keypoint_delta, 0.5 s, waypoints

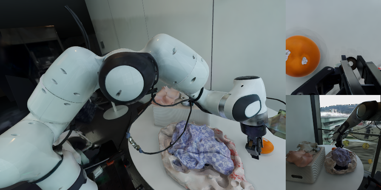R 389 514 357, 14 98 -14, -76 1 -65, 24. Camera 567, -8 39 92, 98 20 0

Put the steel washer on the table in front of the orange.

R510532499480500482517499512
